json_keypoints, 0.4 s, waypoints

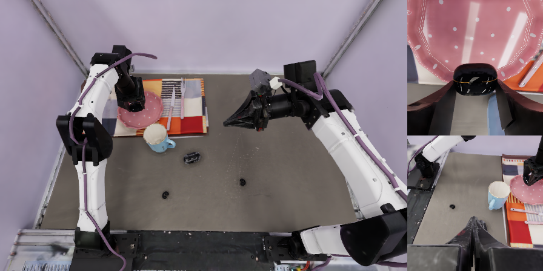R 291 -68 324, -12 98 -14, 99 12 0, 0. L 500 271 86, 19 1 -98, 23 -97 3, 54. Camera 12 -10 801, 45 1 -89, 1 -100 0
{"right": {"points": [305.1, -186.2, 340.8, 281.3, -69.3, 324.0, 301.1, -67.0, 324.0]}, "left": {"points": [476.7, 269.9, 203.6, 508.1, 235.5, 87.0, 491.2, 307.2, 84.6]}}

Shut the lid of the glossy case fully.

{"right": {"points": [305.1, -186.1, 340.9, 281.3, -69.3, 324.0, 301.2, -67.0, 324.0]}, "left": {"points": [476.2, 270.2, 168.6, 506.0, 244.8, 52.0, 493.8, 298.1, 50.1]}}
